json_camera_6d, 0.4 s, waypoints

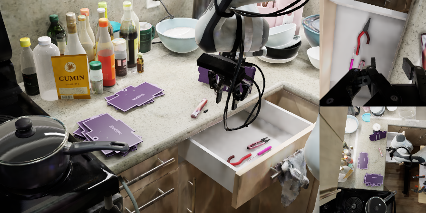R 203 -11 1311, -3 84 55, -79 -36 50, 51. Camera 764, 0 -84 -54
{"arm": {"position": [0.203, -0.011, 1.311], "rotation": [-0.618, 0.415, -0.667, -0.785, -0.360, 0.504], "gripper": 0.051}}

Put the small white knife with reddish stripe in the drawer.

{"arm": {"position": [0.137, -0.047, 1.400], "rotation": [-0.435, 0.483, -0.760, -0.901, -0.230, 0.369], "gripper": 0.040}}
